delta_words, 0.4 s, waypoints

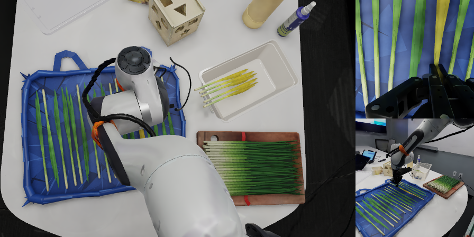R -24 814 209, -1 100 1, -97 -1 -23, 6. Camera 853, 15 97 17, 99 -15 0

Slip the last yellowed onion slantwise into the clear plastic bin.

R right 58 up 125 near 13 tipaway 3 ccw 30 tipleft 1 close 6
